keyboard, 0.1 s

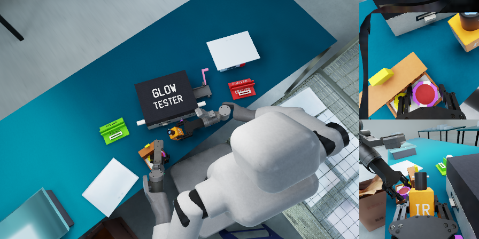R -3 1173 268, -93 7 -37, -36 13 93, 46. L -88 1233 165, 0 83 56, 100 0 0, 56. Camera 1263, 1 96 27, 100 -1 0

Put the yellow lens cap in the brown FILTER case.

R> x16 L> f1 w1
